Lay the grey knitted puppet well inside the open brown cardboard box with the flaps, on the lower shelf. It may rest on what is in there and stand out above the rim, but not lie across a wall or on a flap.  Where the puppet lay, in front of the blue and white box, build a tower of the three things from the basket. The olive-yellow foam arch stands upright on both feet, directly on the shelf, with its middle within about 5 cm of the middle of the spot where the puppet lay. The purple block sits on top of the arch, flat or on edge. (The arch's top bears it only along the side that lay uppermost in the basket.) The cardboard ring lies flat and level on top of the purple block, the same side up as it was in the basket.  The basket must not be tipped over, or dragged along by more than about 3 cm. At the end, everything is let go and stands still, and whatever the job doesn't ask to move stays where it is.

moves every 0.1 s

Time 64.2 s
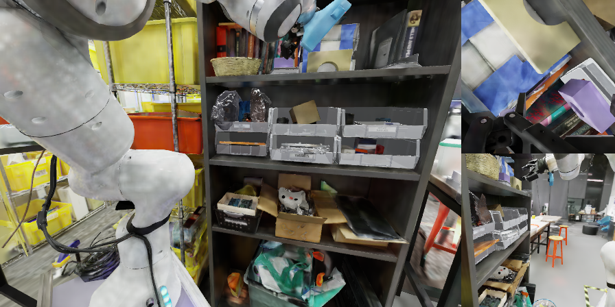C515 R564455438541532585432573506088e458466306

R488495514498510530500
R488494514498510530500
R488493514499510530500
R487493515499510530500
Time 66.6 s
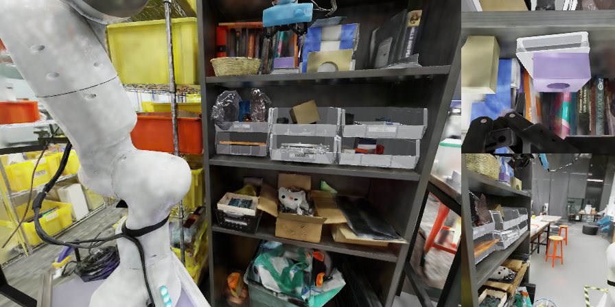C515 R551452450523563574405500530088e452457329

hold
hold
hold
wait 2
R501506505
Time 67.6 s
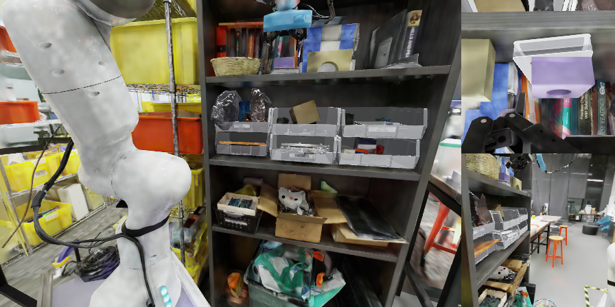C515 R553456454522564573404499530088e453457333

R509520526
R508519525503500498500
R507517525503500498500
R505514520503500498500
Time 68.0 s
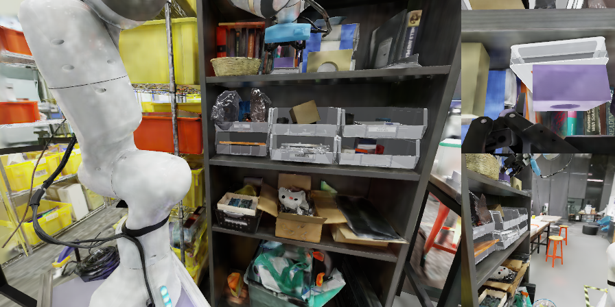C515 R555462461522564573404499529088e455457337

R504511515
R503506509
R501502505
R500500503
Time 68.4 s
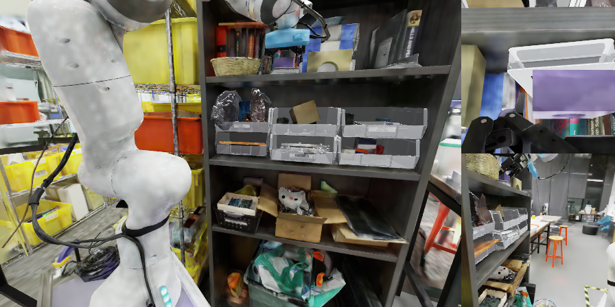C515 R556464463522564573404499529088e455457340

R500499502
R500499502502501499463
R500499502502501499463
R499500501502500499465
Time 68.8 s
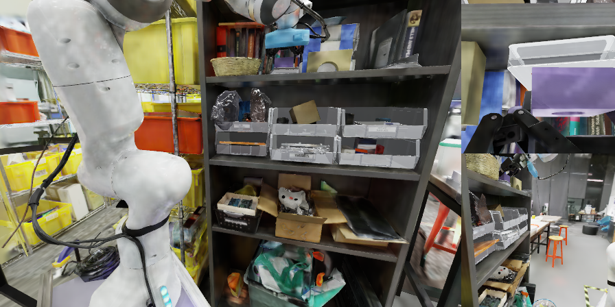C515 R556464464523563574405500530072e455457339

R499501500501500500475
R498494497501500500484
R497487495500500500485
R495475486500500500485
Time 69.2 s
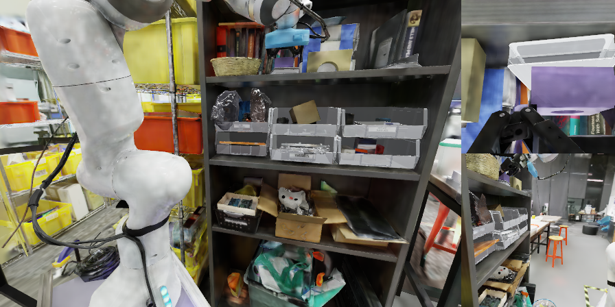C515 R556462464523562575405500530067e455457339

R492464478500500500485
R490457471
R490455466
R493468472496501502490
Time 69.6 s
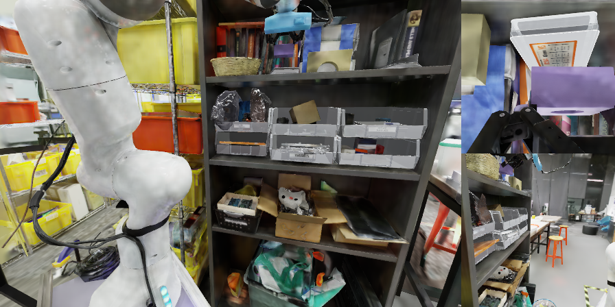C515 R553451458523559577404500528067e454457335

R497482481496502502490
R500494490495503502490
R502501495495503501490
R503502497495503501490
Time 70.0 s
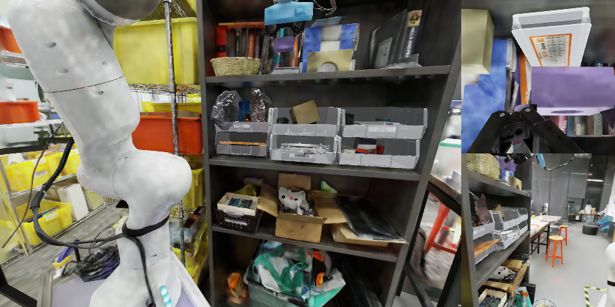C515 R552448455522559577404500528067e454457333

R502501497495503501490
R502500498496502501490
R502498499497502501490
R502498500
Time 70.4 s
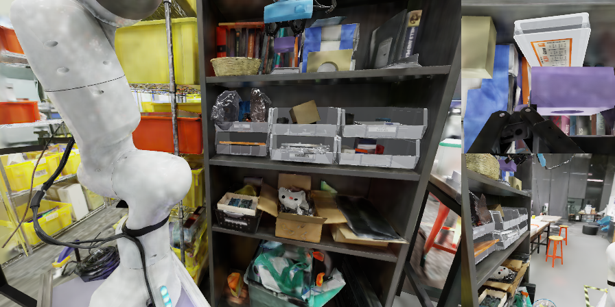C515 R553448454523562575405499530067e454457334

R502499501
hold
hold
hold
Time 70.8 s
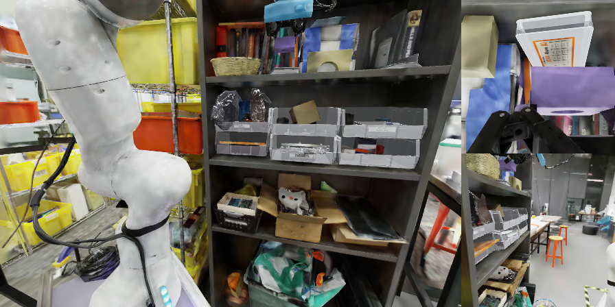C515 R553448454524563574405500531067e454457336

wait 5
R504499498
R510499497
R524498495
R538497495
R537497498
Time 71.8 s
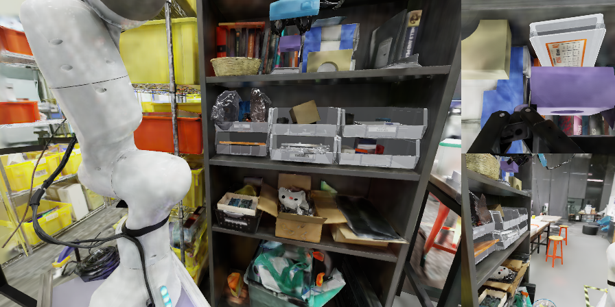C515 R559448451524564573405499532067e456457338

R542497501
R544496503501498498490
R545495503501498498490
R547496501501501498490
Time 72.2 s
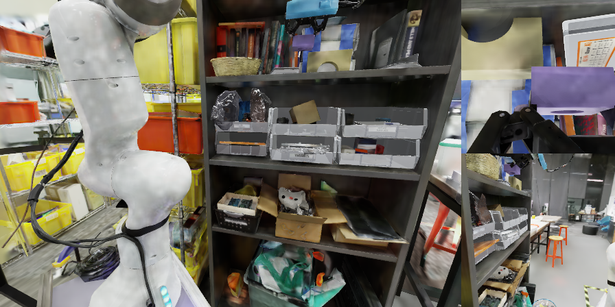C515 R570448449524563574405497532067e461457345

R545497500500504497490
R541498500500505497490
R535498500500504497490
R524497501500502498490
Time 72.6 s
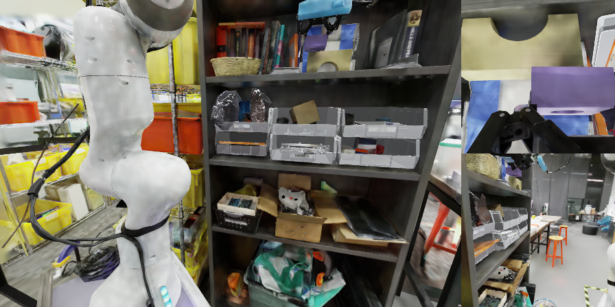C515 R581448448528564572408498538067e465458352

R521497500500502498490
R519497500500502498490
R518497500501503498490
R516498500501503499490
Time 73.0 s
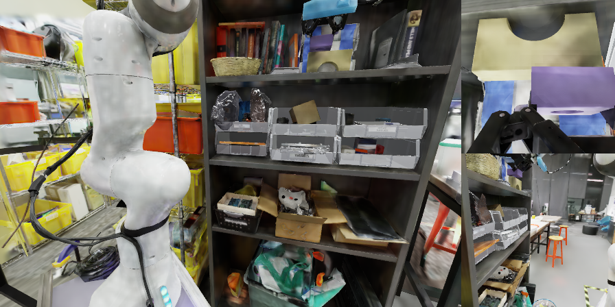C515 R585449447531564570409500541067e466459355

R513497501
R510499502
R508502502
R507504502
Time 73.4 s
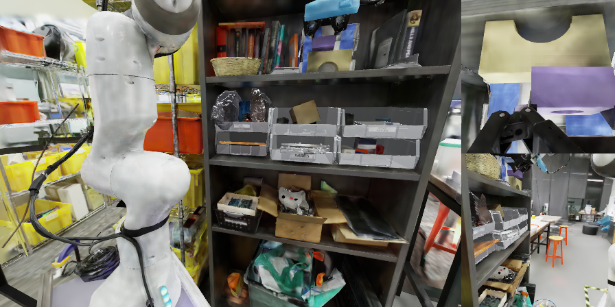C515 R587450447532565569409500542067e467460356

R506504502
R506503502
R506501501
R505500501503500499490
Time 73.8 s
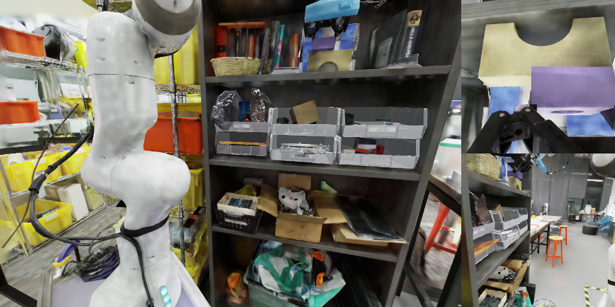C515 R587451447532565569409500542067e467460357

R505499501503500499490
R505499502503500499490
R505499502503500499490
R504499502
R502500502
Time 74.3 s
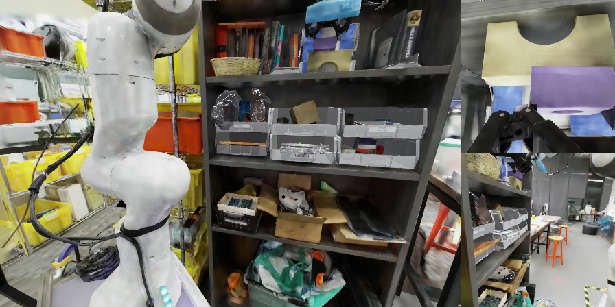C515 R589451447532564570410499543067e467460357

hold
hold
hold
hold
